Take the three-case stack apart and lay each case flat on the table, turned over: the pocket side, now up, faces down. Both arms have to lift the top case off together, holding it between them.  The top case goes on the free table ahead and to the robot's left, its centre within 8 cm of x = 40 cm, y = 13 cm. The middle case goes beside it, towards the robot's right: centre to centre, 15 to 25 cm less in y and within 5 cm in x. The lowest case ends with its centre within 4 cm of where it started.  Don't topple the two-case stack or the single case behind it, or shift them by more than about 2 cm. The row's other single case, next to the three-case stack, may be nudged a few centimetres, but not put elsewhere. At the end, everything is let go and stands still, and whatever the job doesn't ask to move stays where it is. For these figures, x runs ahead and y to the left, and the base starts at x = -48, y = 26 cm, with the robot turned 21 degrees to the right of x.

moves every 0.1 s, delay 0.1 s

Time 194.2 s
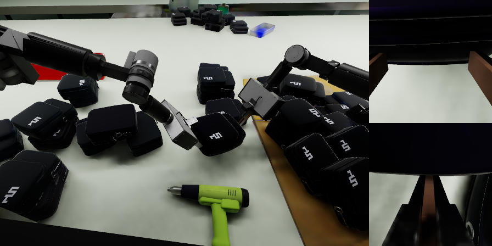C549 R552633363455587479457499590000e638566314 L509626342549584524544500410061e393539340 E506547

R498489499499500504500 L502486502501501497500
R498489499499500505500 L502486502501501497500
R498489499498501505500 L502485502502500497500
R498489499498501504500 L502485502502501497500
R498488499499500504500 L502485502502501497500
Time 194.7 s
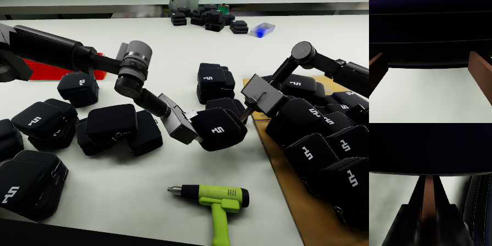C549 R552628363449583478458498591000e641566313 L510619343554580526543500410061e390536339 E506547

R498488499499500505500 L502485503502501497500
R497493499499500503500 L501491502
R497493499499500503500 L501491501
R498489500498500504500 L502487502501501498500
R498488500498500504500 L502485503502501497500
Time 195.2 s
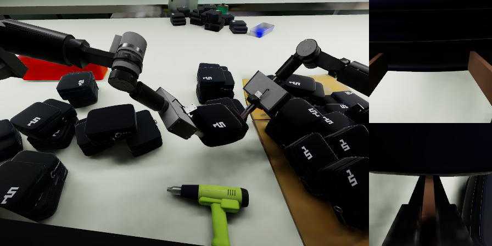C549 R552624363444580477459498591000e642566312 L510613344557578526542500409061e387534339 E506547

R497488500499501505500 L502485502502501497500
R498488499499501505500 L502485502501501497500
R498493499 L501491502
R498492499499500503500 L501491502501500498500
R498489499498500504500 L502487502502500497500
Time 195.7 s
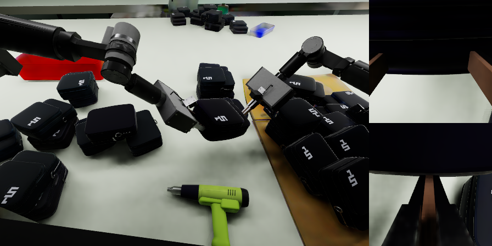C549 R552619363439576476460497592000e644567312 L511607345560575527541500409061e384533338 E506547

R498488500499500504500 L502485503501501497500
R497488500499500504500 L502486503501501497500
R498488500499500505500 L502486503502501497500
R498492499499500504500 L501491501
R498492499499500503500 L502491501
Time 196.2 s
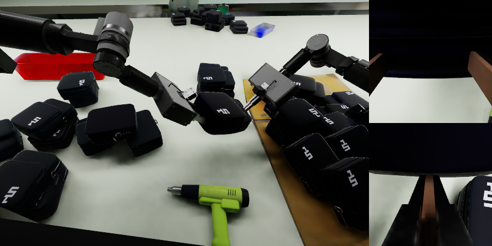C549 R552615364434571475461497592000e645567311 L511600346564571528540500408061e381532337 E506547

R498489500499501504500 L502488502501500498500
R498488500499501505500 L502486503501501497500
R498488499498500504500 L502486502501501497500
R498488499498500504500 L502485502502501497500
R497487500499500505500 L502485502502501497500
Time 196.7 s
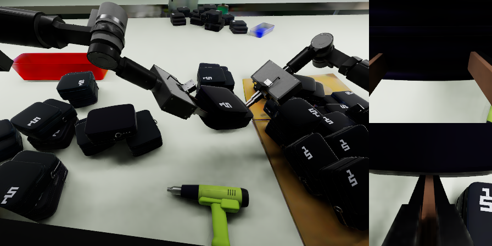C549 R552610364430567474463497593000e646568311 L512593347567568529539500408061e379531337 E506547

R497488500499500505500 L502486503501501497500
R498488500499501505500 L502486503501501497500
R498487500499501505500 L502486502
R498487499499500504500 L502486502501500498500
R498488499499500504500 L502486502502501497500
